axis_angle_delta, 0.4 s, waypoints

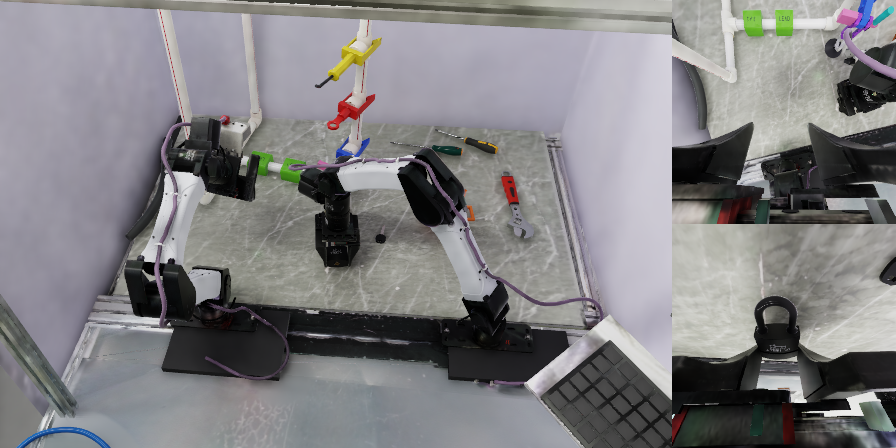R 175 43 33, -2 2 -100, 12 -99 -2, 53. L 202 276 228, 68 -17 -71, -24 -97 1, 87. Camera -740 -45 1165, 67 7 -74, 9 -100 -1

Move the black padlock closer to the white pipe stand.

right position: -0.2 -0.7 -1.9; rotation: -0.93 0.23 -0.29 1.7; gripper: 1.1
left position: 0.0 0.0 0.0; rotation: -0.20 -0.98 0.09 0.1; gripper: 8.7
